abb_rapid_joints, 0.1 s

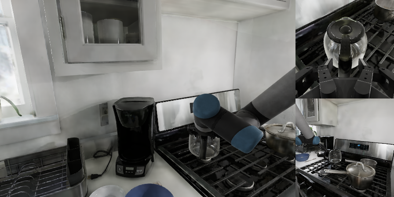R joints -161 -75 125 -164 -131 55, 513 144 175, 51 -53 -68, -71 -70 1, 53. Camera 28 647 497, 88 -42 -21, -44 -90 -4
MoveAbsJ [-161.2,-75.0,124.6,-164.4,-131.5,54.6], vmax, fine, tool0;
g_MoveTo 52.9;

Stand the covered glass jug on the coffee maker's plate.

MoveAbsJ [-159.6,-73.0,125.4,-168.7,-135.1,54.7], vmax, fine, tool0;
g_MoveTo 53.1;
